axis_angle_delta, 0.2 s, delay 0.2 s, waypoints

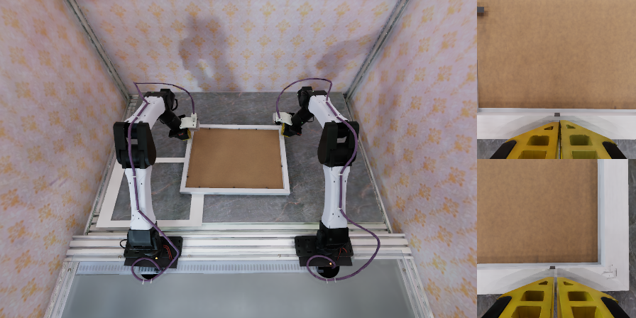R 483 -209 38, 3 42 -91, 100 -5 1, 0. L 464 225 39, -2 -40 -92, -100 2 1, 0. Camera -112 3 852, 49 0 -87, 0 -100 0

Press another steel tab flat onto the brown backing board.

right position: 0.0 0.9 0.1; rotation: -0.57 0.57 0.60 1.1
left position: 0.1 -1.0 0.0; rotation: -0.44 0.26 -0.86 0.6
